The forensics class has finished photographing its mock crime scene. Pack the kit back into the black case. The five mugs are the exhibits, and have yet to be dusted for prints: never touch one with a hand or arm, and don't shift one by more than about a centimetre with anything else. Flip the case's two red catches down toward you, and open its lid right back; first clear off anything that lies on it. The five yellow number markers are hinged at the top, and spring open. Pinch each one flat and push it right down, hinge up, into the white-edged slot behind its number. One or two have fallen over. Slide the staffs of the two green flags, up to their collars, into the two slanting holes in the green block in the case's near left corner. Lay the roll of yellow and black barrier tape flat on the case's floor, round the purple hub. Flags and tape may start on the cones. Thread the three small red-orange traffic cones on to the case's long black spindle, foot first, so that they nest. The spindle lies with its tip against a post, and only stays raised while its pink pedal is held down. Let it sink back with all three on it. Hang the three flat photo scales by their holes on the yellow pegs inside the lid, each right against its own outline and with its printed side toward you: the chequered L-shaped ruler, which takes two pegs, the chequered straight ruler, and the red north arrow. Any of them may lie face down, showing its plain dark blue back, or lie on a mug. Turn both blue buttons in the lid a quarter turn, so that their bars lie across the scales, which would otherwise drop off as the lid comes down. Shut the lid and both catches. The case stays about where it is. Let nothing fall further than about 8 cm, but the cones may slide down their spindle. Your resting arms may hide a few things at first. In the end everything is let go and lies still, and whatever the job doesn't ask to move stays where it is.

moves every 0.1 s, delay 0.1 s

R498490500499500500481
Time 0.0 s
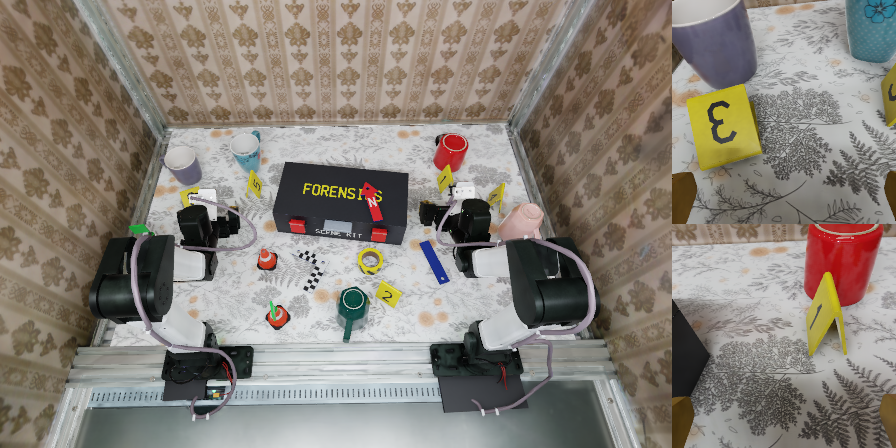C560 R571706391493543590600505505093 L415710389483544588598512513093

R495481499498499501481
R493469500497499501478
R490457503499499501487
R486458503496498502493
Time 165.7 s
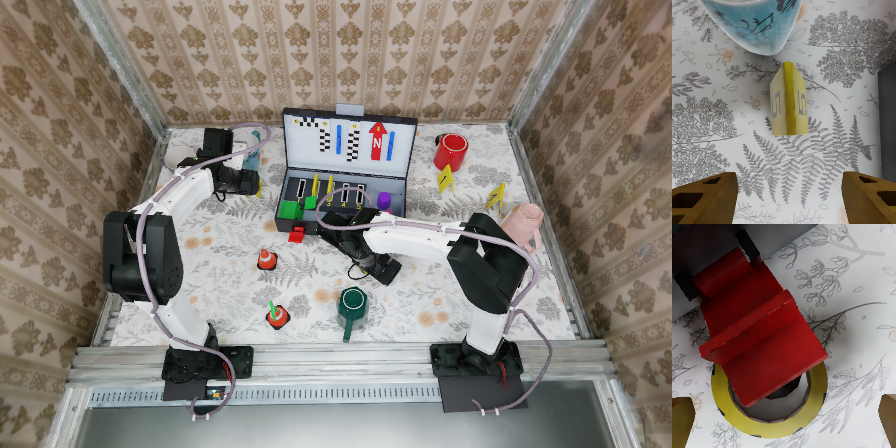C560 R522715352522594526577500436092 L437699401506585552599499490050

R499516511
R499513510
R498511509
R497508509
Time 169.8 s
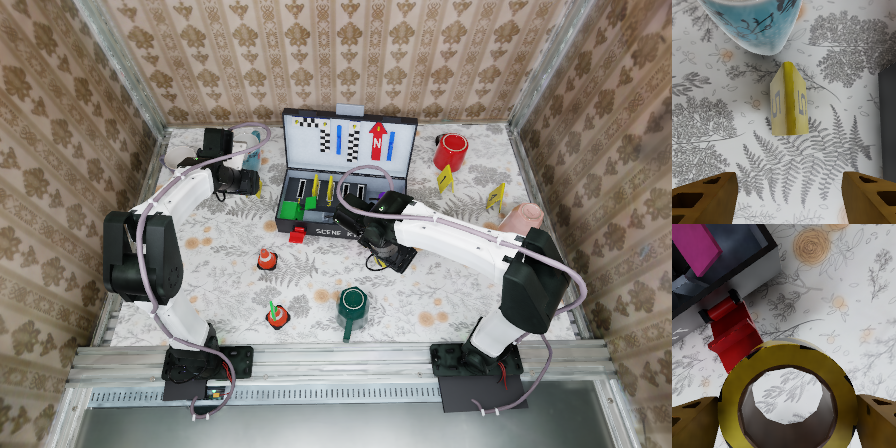C560 R530693352519594528576504435065 L437699401506585552599499490050

R507479532
R504488535497498498490
R503491536497497498490
R502491540498498499490
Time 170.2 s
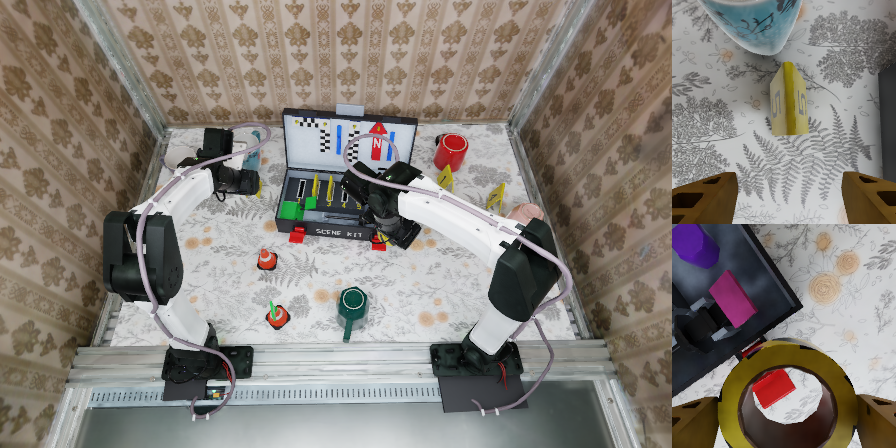C560 R532689364521594527575502434065 L437699401506585552599499490050

R501492530498497500490
R500493530499497500490
R499494533499497500490
R498495541
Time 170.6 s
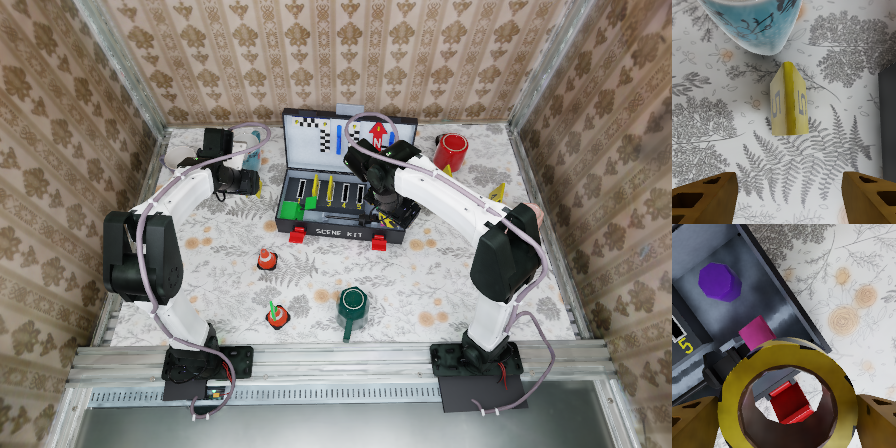C560 R533688376522594527575501434065 L437699401506585552599499490050

R499496533
R500498531
R499498532498497501490
R498498533
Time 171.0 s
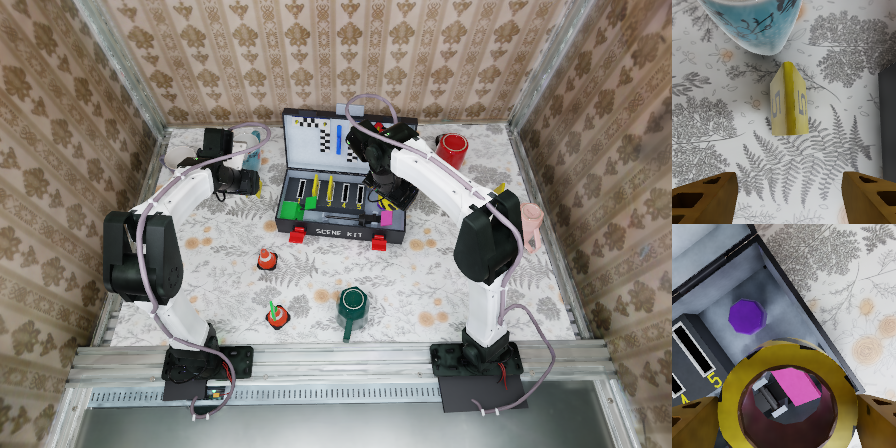C560 R533689388523593527575501434065 L437699401506585552599499490050

R499504530499498501490
R499508524
R497517520
R497522517
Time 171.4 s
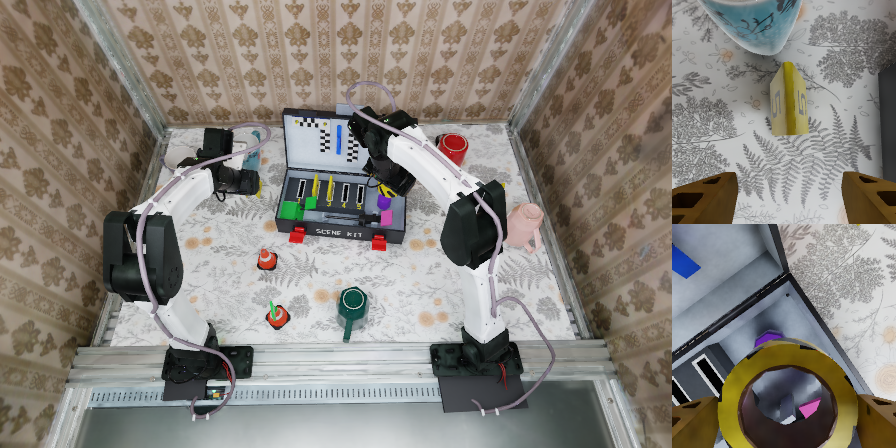C560 R534692397524593527575500434065 L437699401506585552599499490050

R496523515
R494523513501499503490
R493523511501499503490
R493522509501499503490
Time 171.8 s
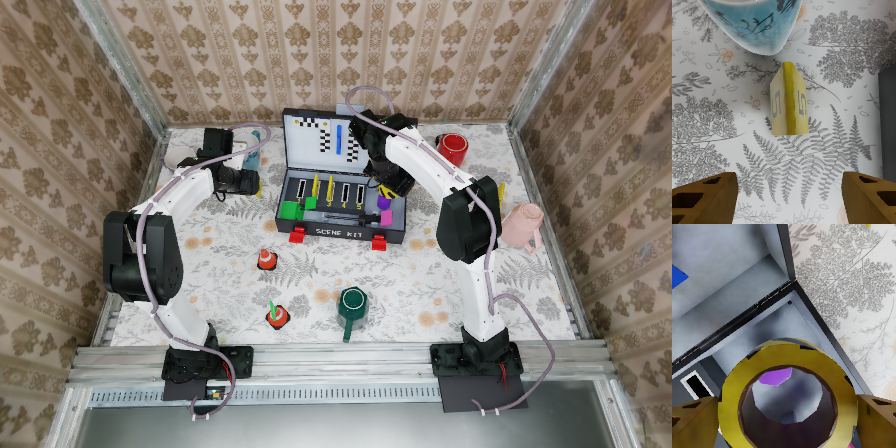C560 R535698399525594525575498434065 L437699401506585552599499490050

R493519509501499503490
R494516508502499504490
R494514508502499504490
R495513507501499503490
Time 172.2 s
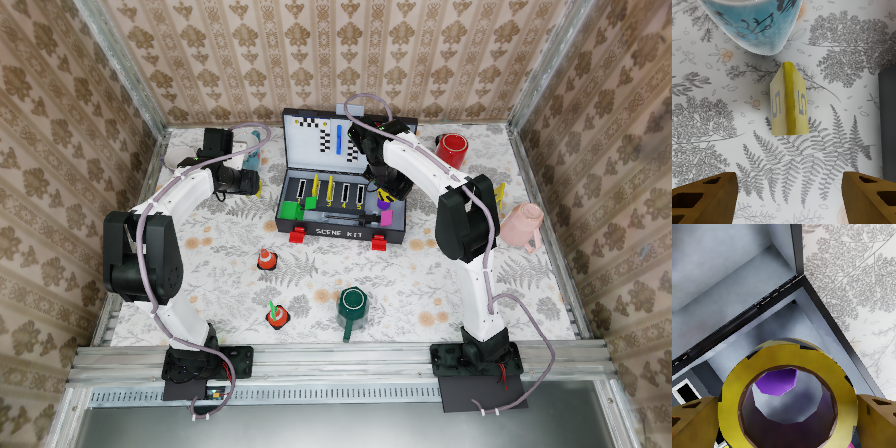C560 R535703399525594525575497434065 L437699401506585552599499490050

R494510508502499504490
R493511508502499504490
R494511506501499503490
R494508506501500503490
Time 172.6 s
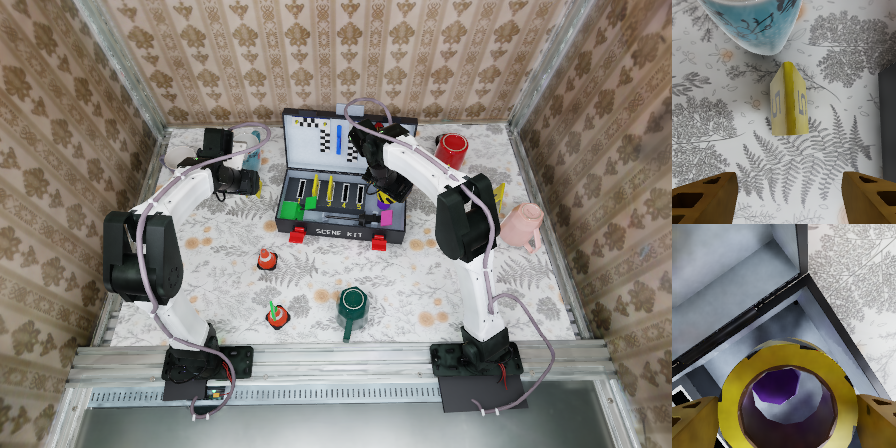C560 R535705400524594526576498434065 L437699401506585552599499490050

R494506505501500503490
R495506505501500503490
R495505505501500503490
R495505505501500503490
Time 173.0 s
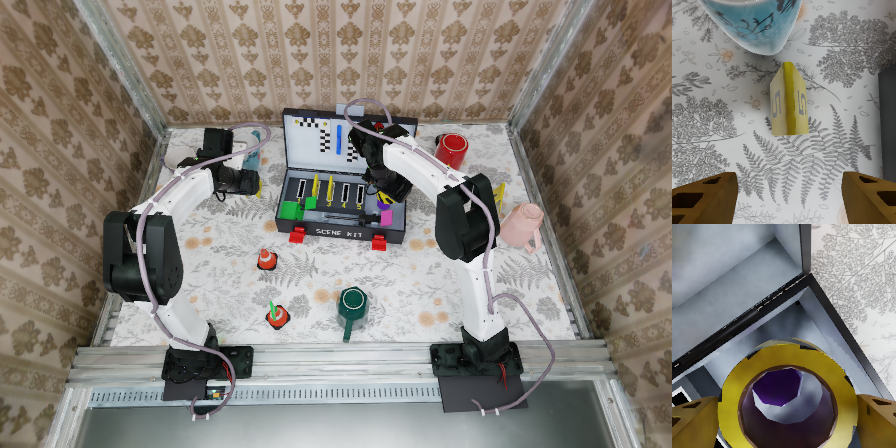C560 R535705400524593526576499434065 L437699401506585552599499490050

R496505503
R497504502
R498503501
hold
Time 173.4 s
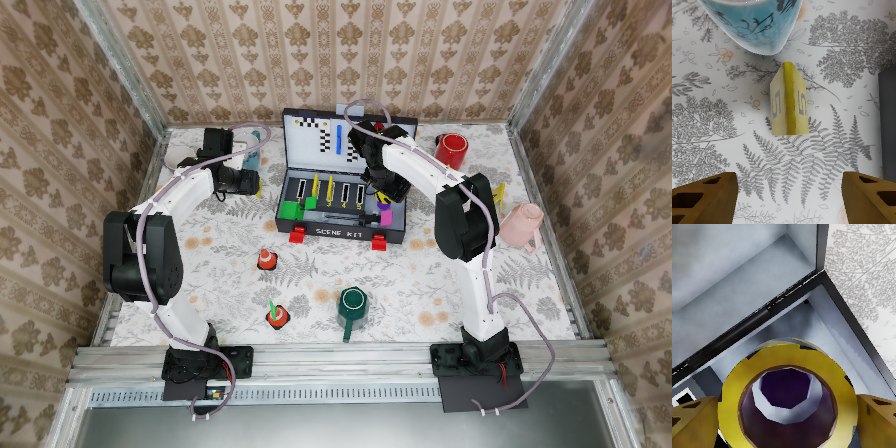C560 R534706401522594527576501435065 L437699401506585552599499490050

hold
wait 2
R500502499 L501510507500499500500
R500505499499499500490 L502520515500497500500
R500506498 L503528521500497500500
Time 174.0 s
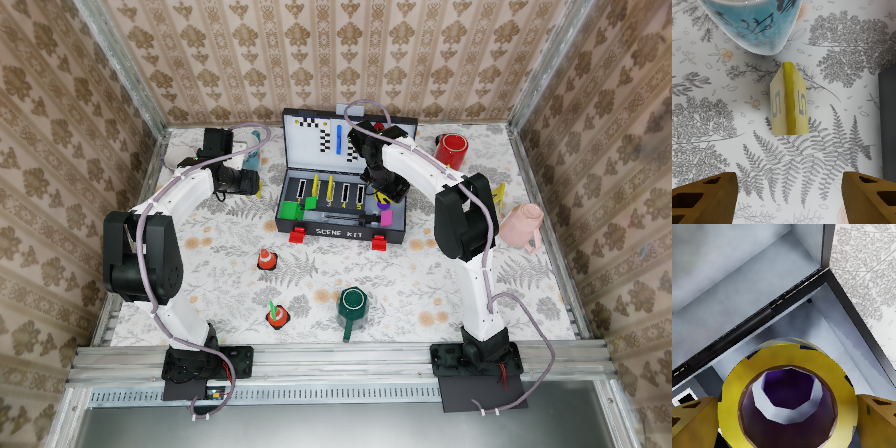C560 R533707401522594526576501435065 L437699401506585552600499490050

R500505499 L502532524500496500500
R500503499 L502526524502496501500
R500501500 L502513521504497501500
L502507521505497500500
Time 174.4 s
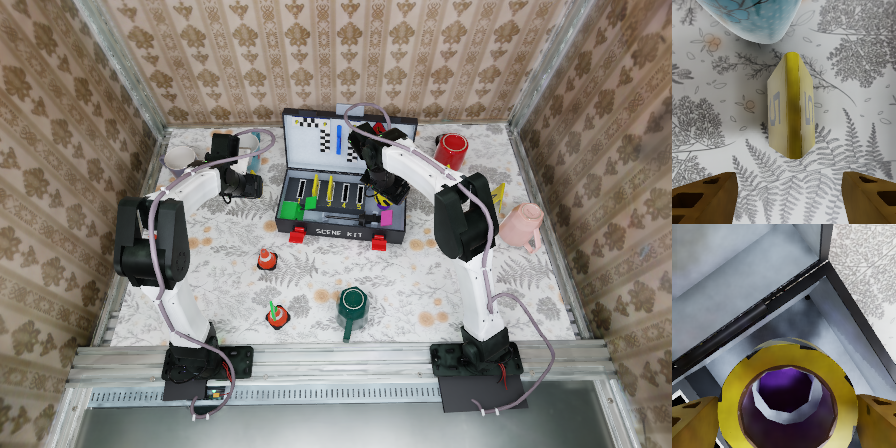C560 R534708401522594526576501435065 L437709405505587549600499492050

L502507520504498500500
L502510519503498500500
L502510518503498501500
L501507517503498500500
